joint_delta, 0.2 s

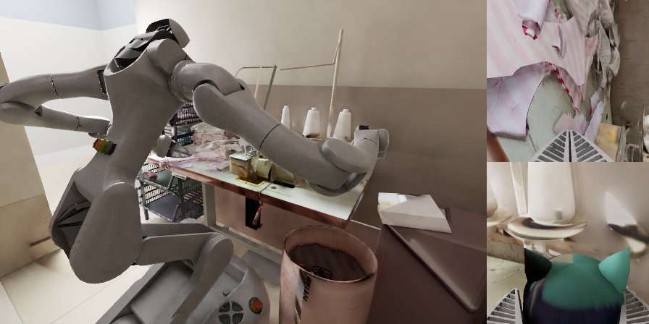R joints -42 -61 -5 -94 53 -28 22, 696 -344 107, 82 39 -41, 43 -90 0, 105. L joints 135 22 -46 -142 -133 25 4, 300 314 71, 84 -30 -45, 43 -14 89, 0. Camera -385 -627 443, 72 61 -34, 65 -76 0

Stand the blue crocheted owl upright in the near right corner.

R500500500500500500500490 L468497565441536424557500
